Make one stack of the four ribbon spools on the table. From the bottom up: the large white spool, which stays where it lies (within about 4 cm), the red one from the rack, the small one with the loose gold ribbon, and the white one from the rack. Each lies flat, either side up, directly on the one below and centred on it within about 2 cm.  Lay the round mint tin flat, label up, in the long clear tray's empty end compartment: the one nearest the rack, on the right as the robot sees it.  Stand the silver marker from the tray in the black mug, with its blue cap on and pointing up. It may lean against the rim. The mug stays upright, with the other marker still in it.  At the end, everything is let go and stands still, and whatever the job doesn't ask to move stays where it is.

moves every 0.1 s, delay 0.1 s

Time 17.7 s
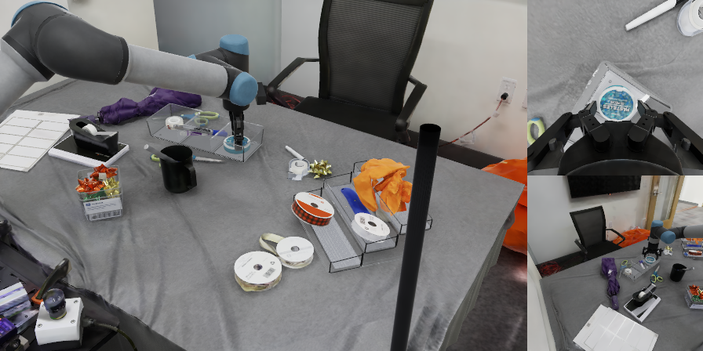C534 R481702594499600499514499401080

R501444501
R501462501
R501479501
R501494500
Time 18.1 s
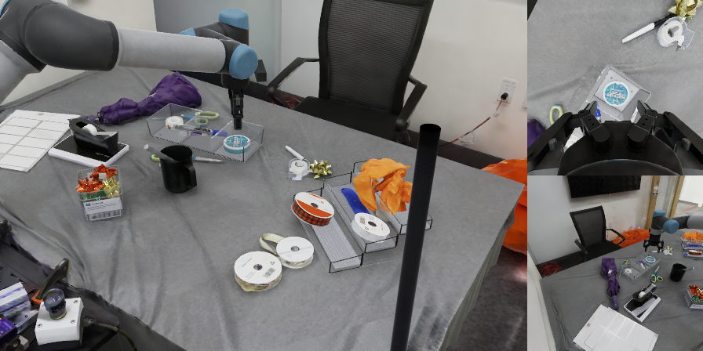C534 R481687594499600499514499401080

R501494500
R501494500
R500494501
R500496501
R500498500
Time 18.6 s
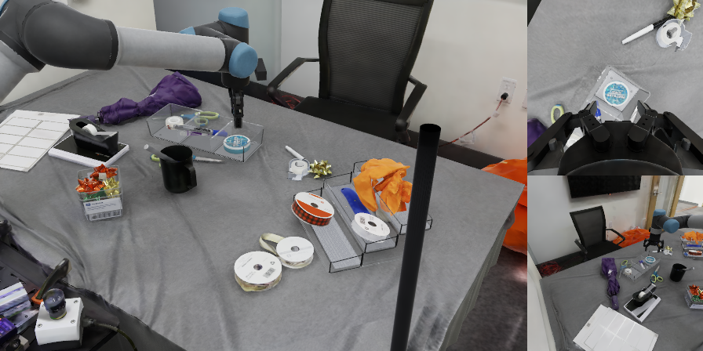C534 R481686594500600499514500401080

hold
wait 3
R495502502501498503500
R482508505503494512500
R466512509507489524500
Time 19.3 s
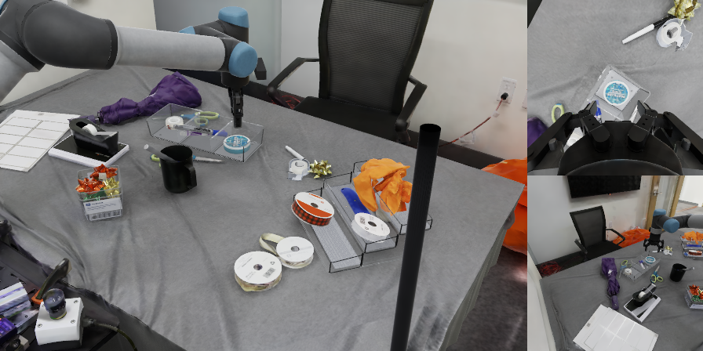C534 R480686595497600500516501401080

R455512511511487533500
R454507513514488534500
R461501513514491530500
R474500510511495520500
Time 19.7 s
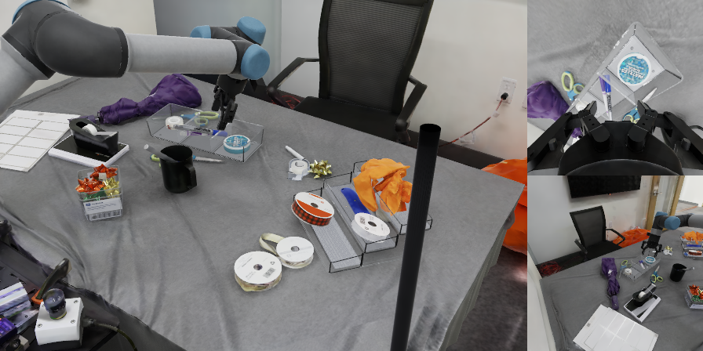C534 R465687599461591510526522406080

R489502504505498510500
R497505500501500503500
R500505499
R500505499
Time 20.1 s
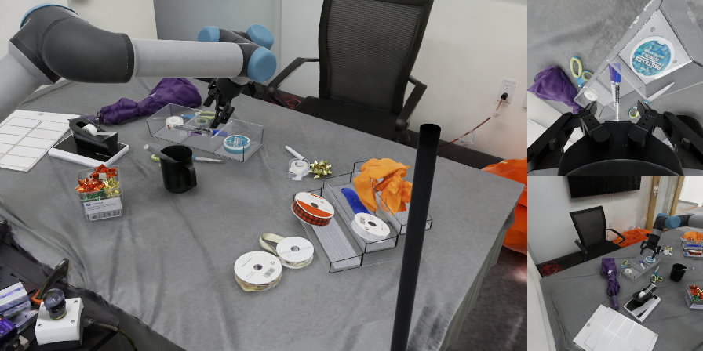C534 R460686601449585515526532409080

R500505499
R500505499
R500504500
R500502500
hold
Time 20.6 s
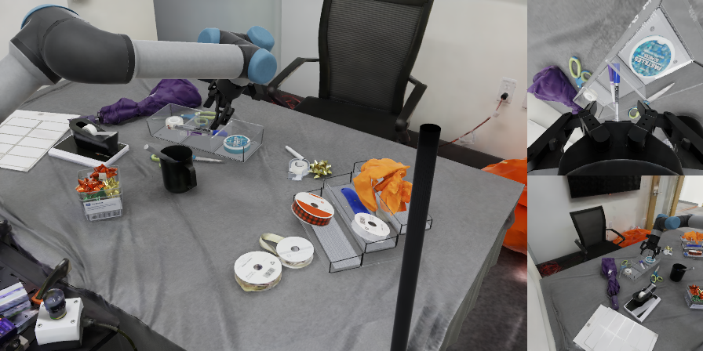C534 R460687600449585515525532409080

hold
hold
hold
R498505501499499501460
R497508502497498502460
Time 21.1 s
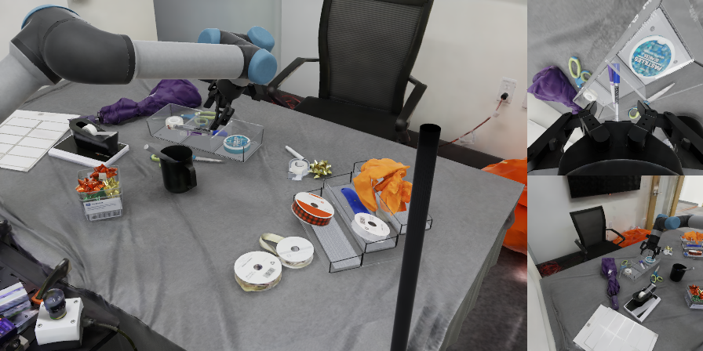C534 R460687600449584515525531408080

R496511503496497502460
R496509503496497502460
R495509503497498501477
R495508504498498501485
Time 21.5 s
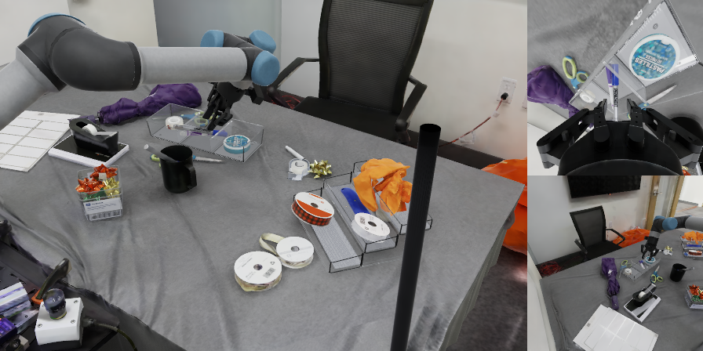C534 R460690601446584510527529408040

R495507504498498501500
R495506503498497502500
R495506503498498501500
R495505502
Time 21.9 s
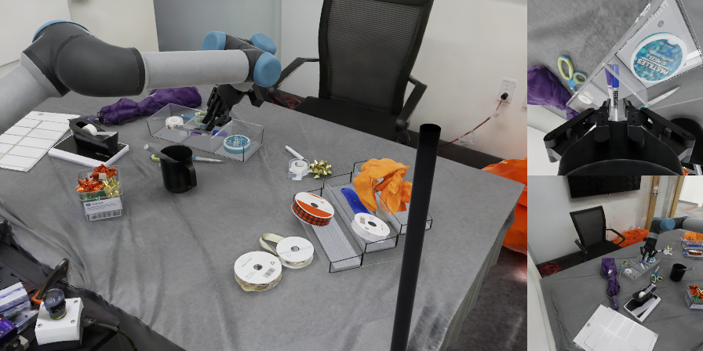C534 R459693601445583507528526408026

R495505502
R495504502
R496502502
R496501502
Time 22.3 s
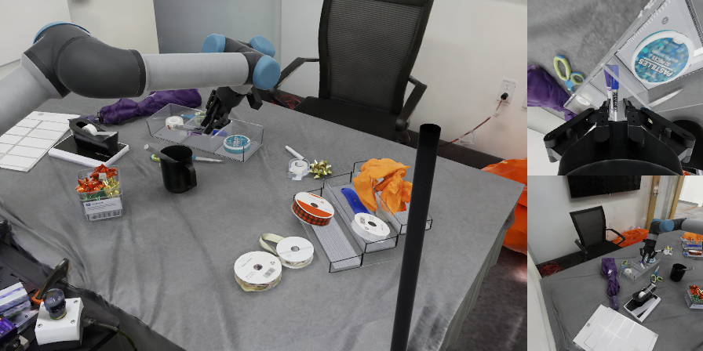C534 R458695602444583506528526408026

R496502502
R496501502
R496500502
R496501502
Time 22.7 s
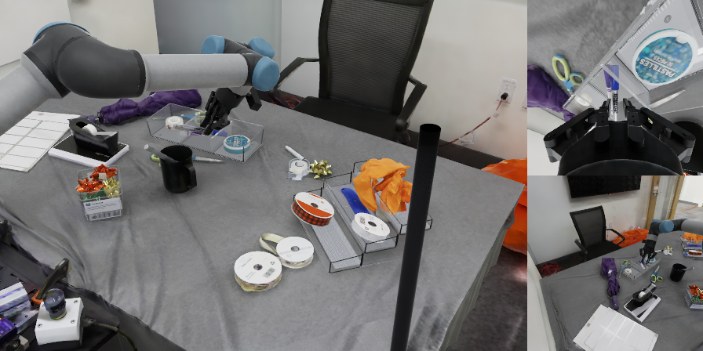C534 R457696602444583506528526408026

R496499502
R496499503
R496499502
R496499503
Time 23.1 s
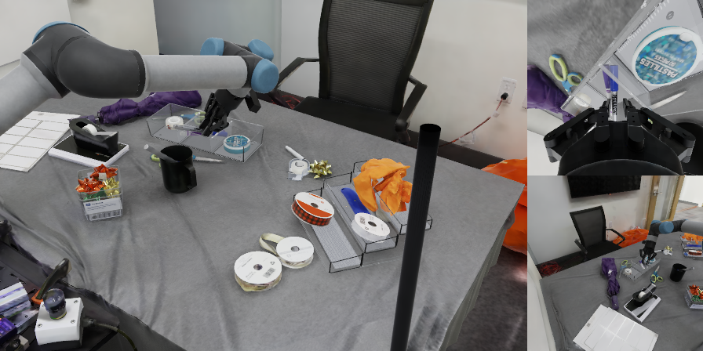C534 R457697602444583506528526408026

R496499502
R496498503
R497497503
R497496503
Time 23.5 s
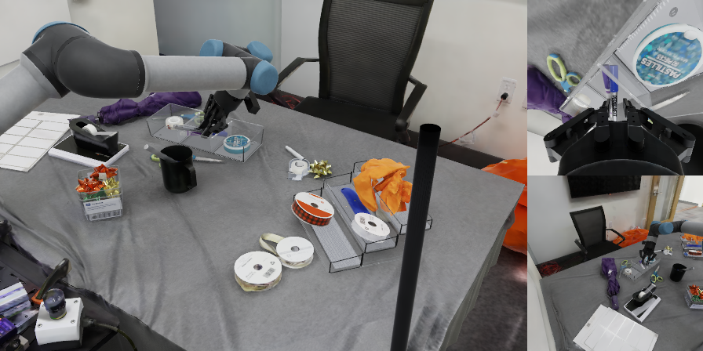C534 R456698602444583506528526408026

R498496502
R498496502
R498496502
R498496502
R499497502
R499497501
R500498501
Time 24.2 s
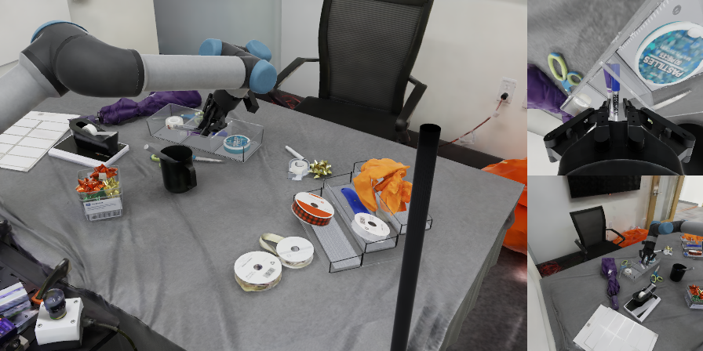C534 R455698602444583506529526408026

hold
hold
hold
hold
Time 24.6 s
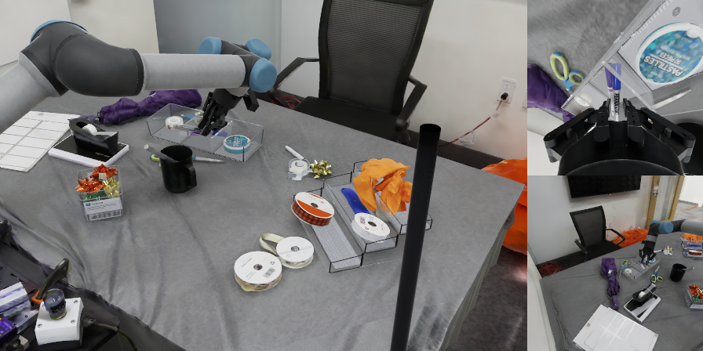C534 R455697602445583506529526408026

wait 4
R499501500499500501474
R499501500499500501474
R500501500500500500474
R500501499500500500488
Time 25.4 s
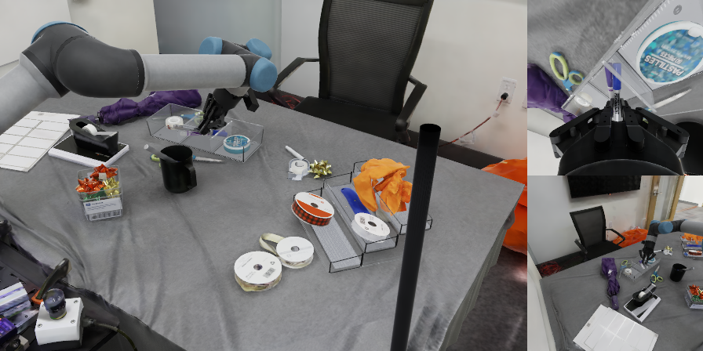C534 R455697602444583505529525408013

R500501499500500500487
R500501499500500500487
hold
hold
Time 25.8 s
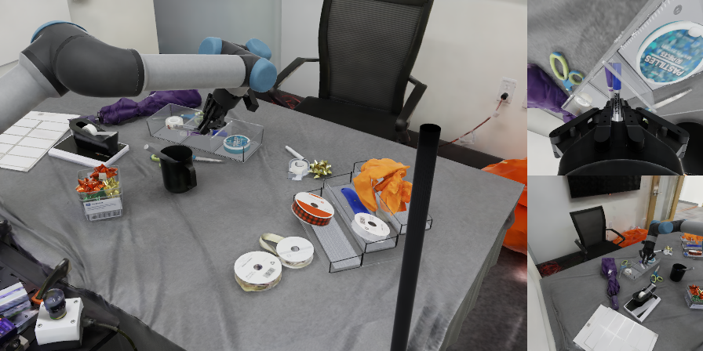C534 R455697602444583506529526408013

hold
hold
R500478499
R500456499
R501437500
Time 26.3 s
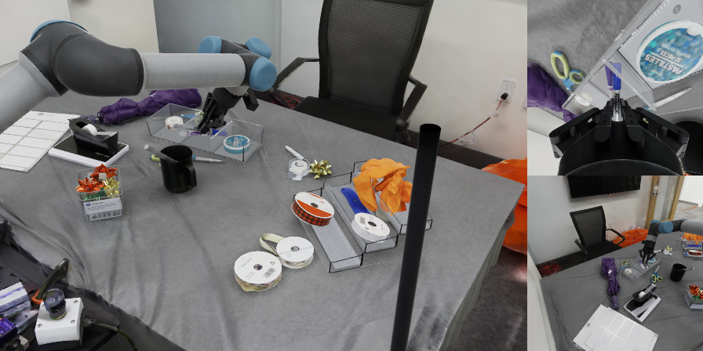C534 R455694602444583506529526408013

R502434500
R502455500
R501477500
R501494500
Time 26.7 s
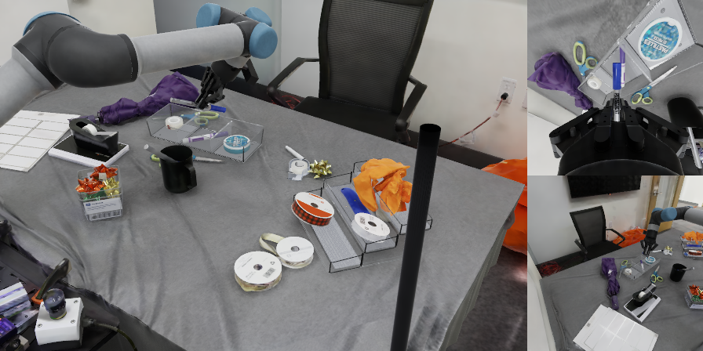C534 R455676602444583505529525408013

R501494500
R501494500
R501494500
R501495500
R501497500
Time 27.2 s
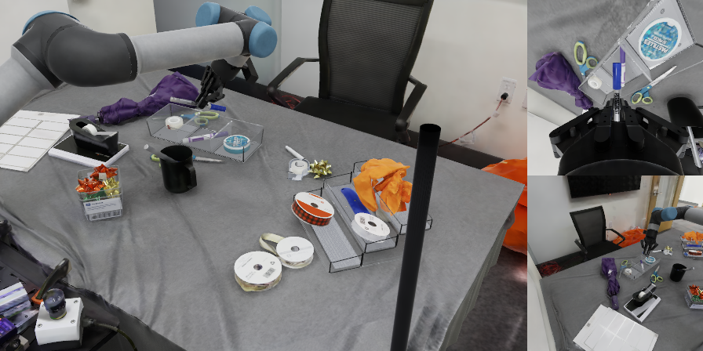C534 R455675602444583506529526408013

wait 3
R502500500
R505500499503499499490
R509501499506499499490
R514503497510498498490
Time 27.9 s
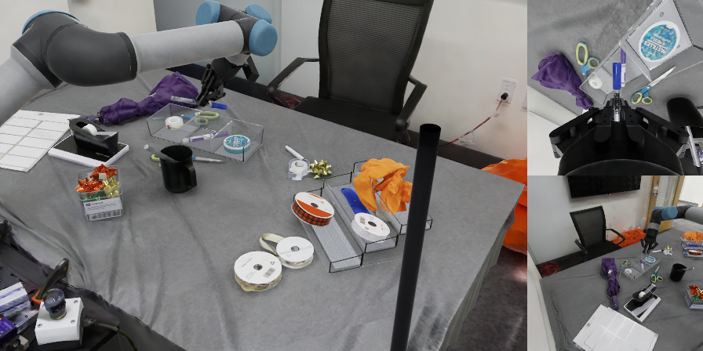C534 R456675602445583507530527408013

R518503496513498497490
R521503493516497495490
R523502491518497493490
R524500488519497492490
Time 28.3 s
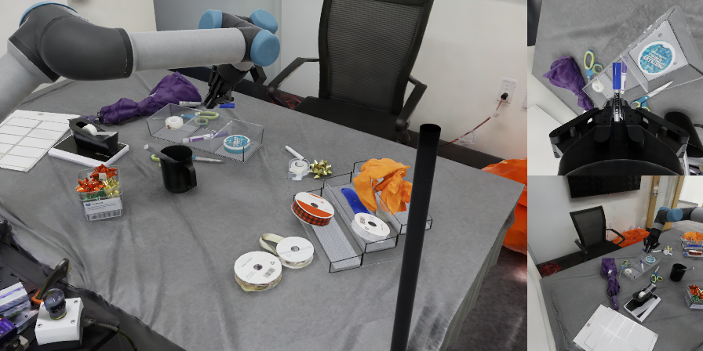C534 R462675601448583519534541415013

R524498484521496490490
R523497481522495488490
R521495477524494486490
R518493474524494485490
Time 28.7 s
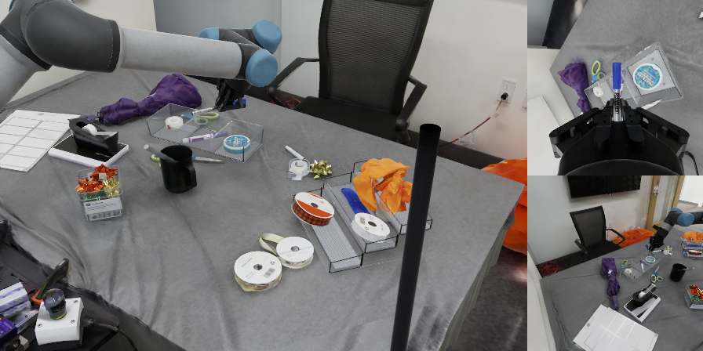C534 R471675595458582539545556430013

R513490471524493483490
R508489468523493481490
R502487466522493479490
R497485464521493479490
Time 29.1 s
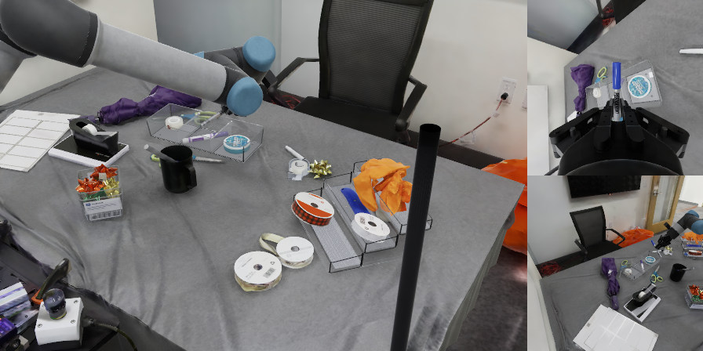C534 R475671585471575559563562453013

R492483463520493478490
R487482463518493478490
R482483464517494477490
R479483466515495478490
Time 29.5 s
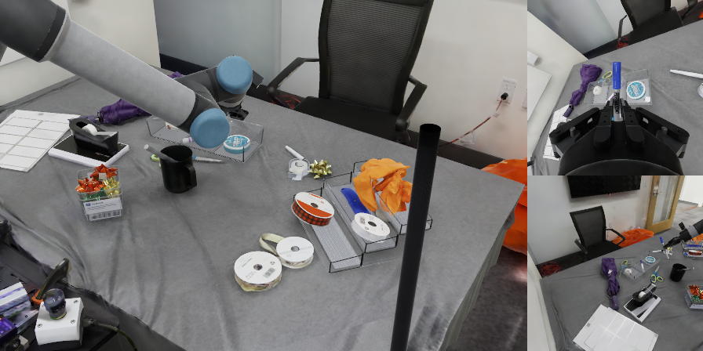C534 R472665572484565575582551474013

R476483468513495479490
R475483471511495480490
R475485475510496482490
R477488479508497484490
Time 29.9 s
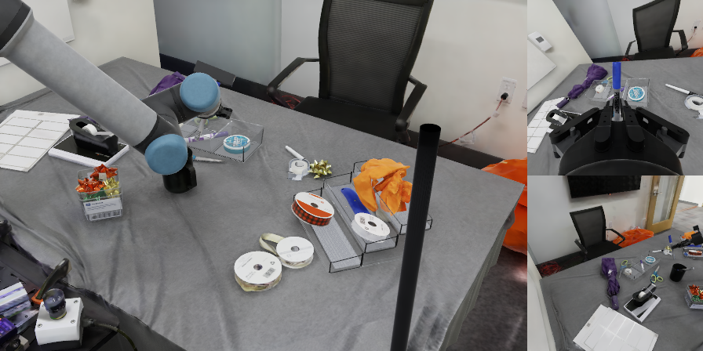C534 R465659562494556583593533485013

R480490483506498488490
R485493487504498491490
R491496492503499495490
R496499496501499497490
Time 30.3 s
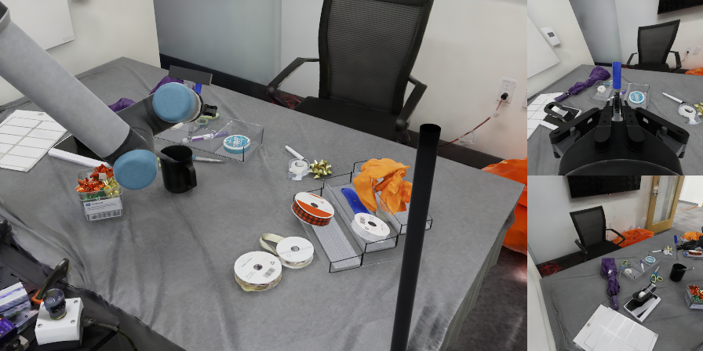C534 R458655555500548587598517491013

R498501499
hold
hold
hold
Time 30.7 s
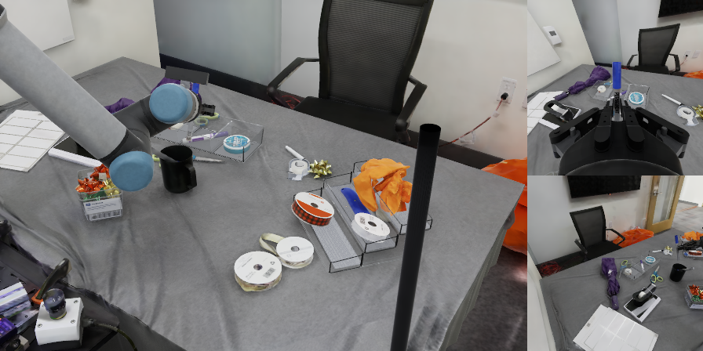C534 R457654555501548588599514491013

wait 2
R499507498
R498512496
R497517494
R497517494
R497517494
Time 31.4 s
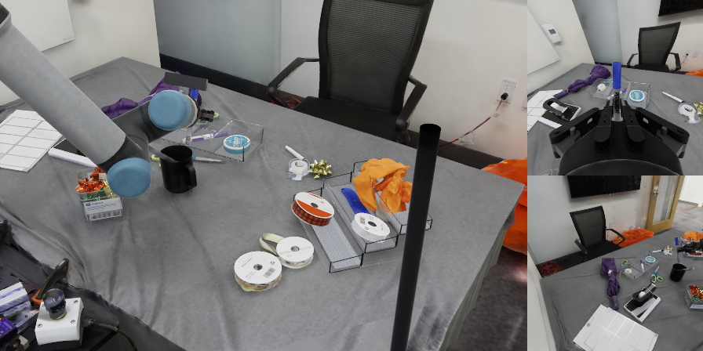C534 R456658554501548588599515491013

R498513495
R498514495
R498515495
R497517494
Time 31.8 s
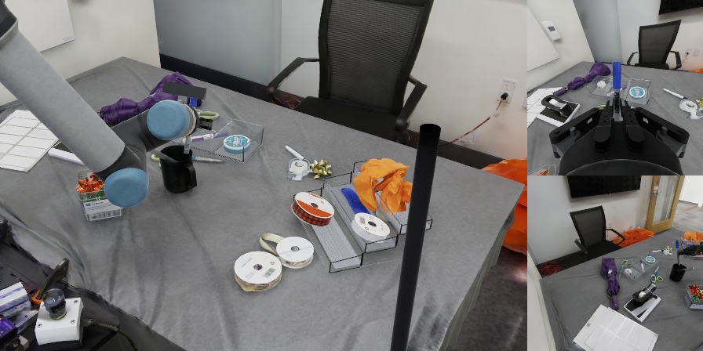C534 R455663552501548588599515491013

R497515494
R498514495
R498513496
R499511497
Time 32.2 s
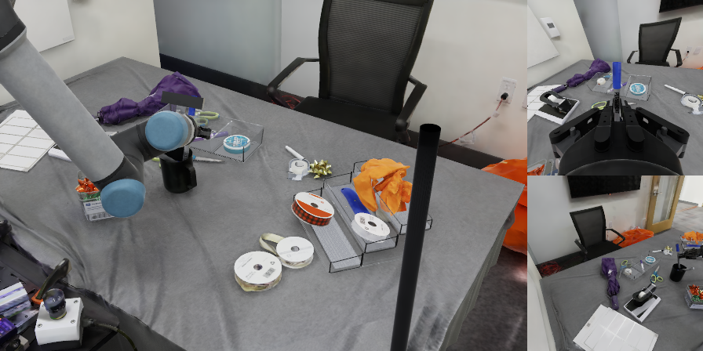C534 R454667550501548588599515491013

R498510496
R499509496
R498509496
R499508497
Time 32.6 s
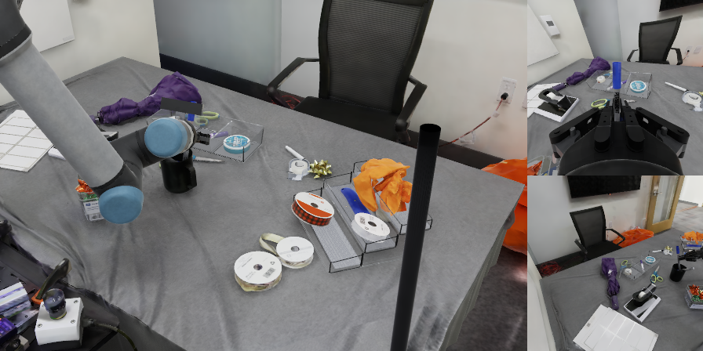C534 R454670549501548588599515491013

R499508498
R499508498
R499507498
R499507498
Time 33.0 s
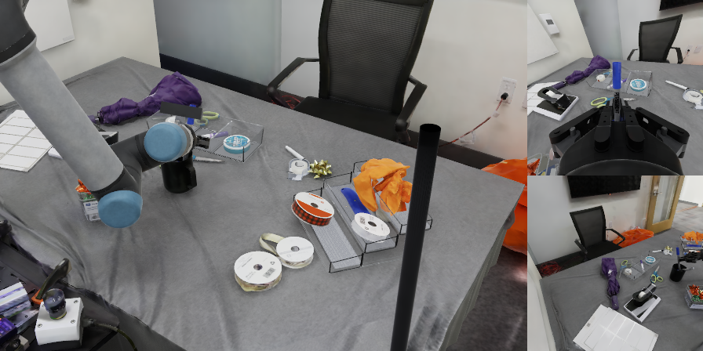C534 R454672548501548588599515491013

R499506498
R499506498
R499505498
R500505498
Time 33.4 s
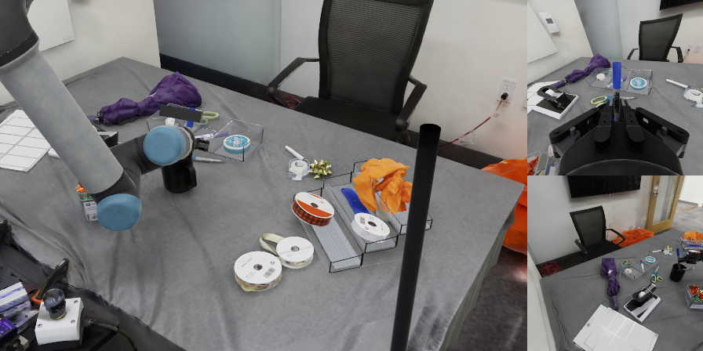C534 R453674548501548588599515491013

R499505498
R499504499
R499504499
R500504499
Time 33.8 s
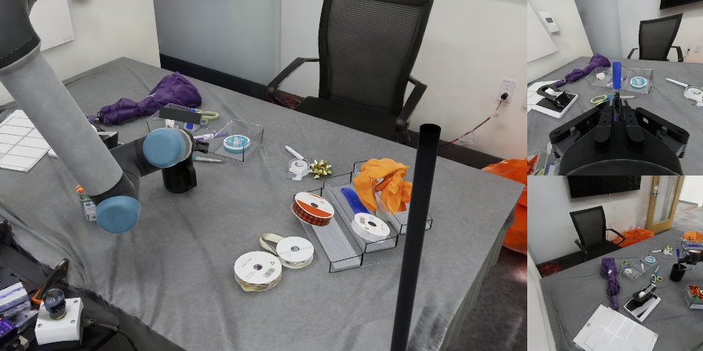C534 R453675547501548588599515491013

R500505499
R499505499
R499505498
R499505498
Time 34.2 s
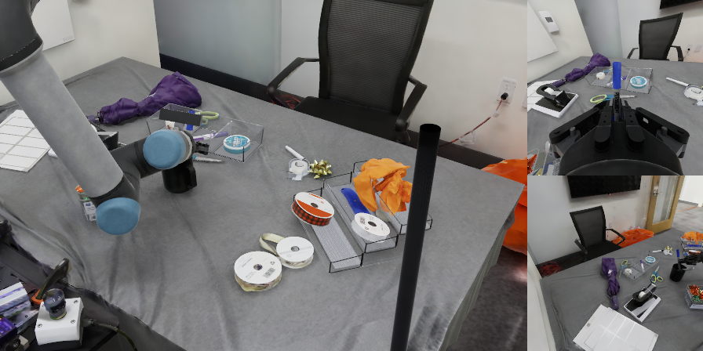C534 R453676547501548588599515491013

R500505498
R500504499
R500502499
hold
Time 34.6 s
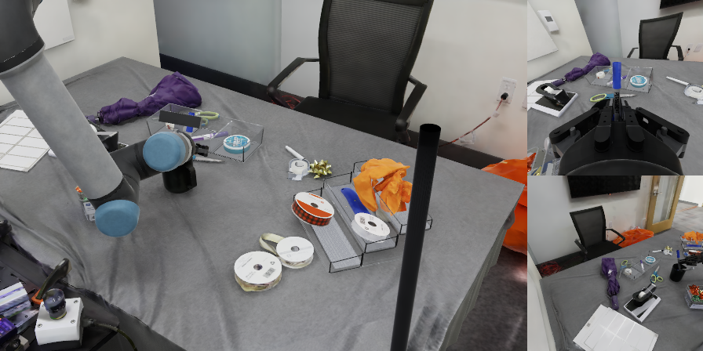C534 R453677547501548588599515491013

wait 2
R500501500500500501515
R500501500500500501515
R500501500500500500515
R500500500500500500508
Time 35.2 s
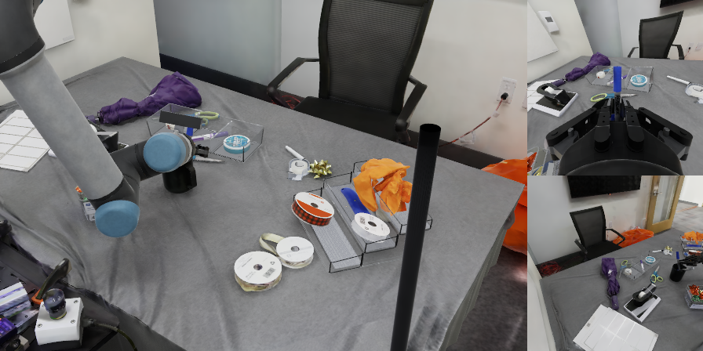C534 R453677547500548588598515491024

hold
hold
hold
hold
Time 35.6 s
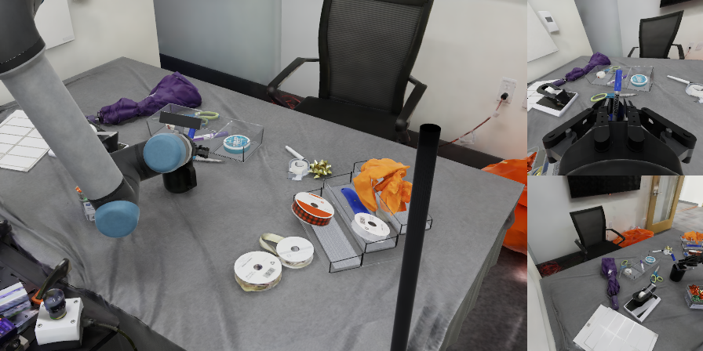C534 R453677546500548588598516491028

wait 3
R500493495
R500487490
R500474478
R500467470
R499452472
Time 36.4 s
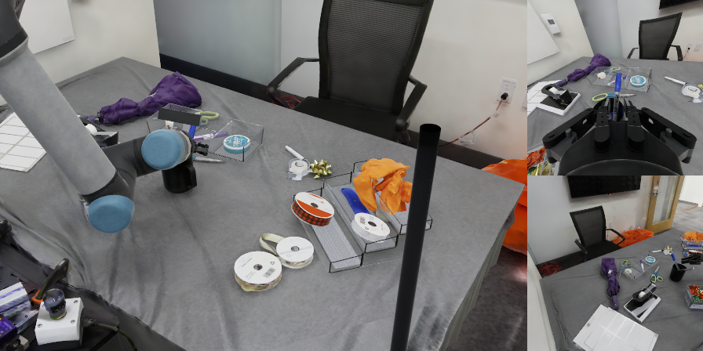C534 R453672542500548588598516491028

R499444479
R499459491
R500482495
hold
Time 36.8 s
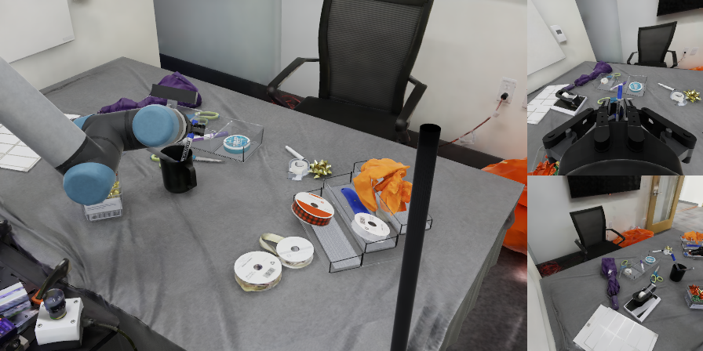C534 R453656535500548588598516491028

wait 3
R502502500499501501500
R510507498497503503500
R522514495492505506500
R535522492488508509500
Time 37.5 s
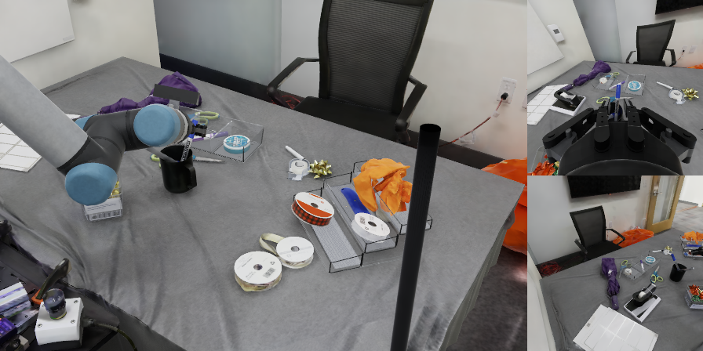C534 R454656534501549587598516490028

R546527488483512511500
R554531484481516513500
R562533480479519514500
R567534477479522513500
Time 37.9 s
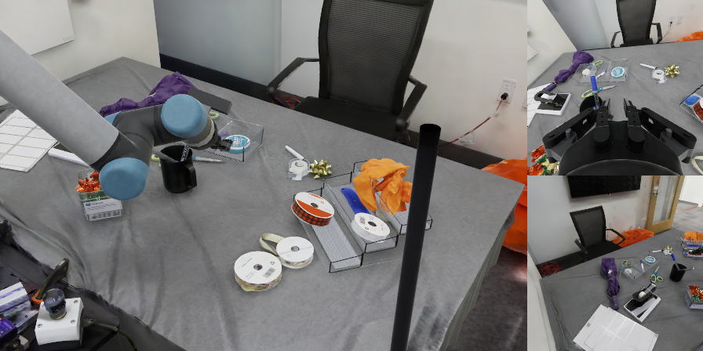C534 R472666529506567574592526469028

R571533474478526512500
R571531472478528510500
R571527470479530508500
R568523470481530505500
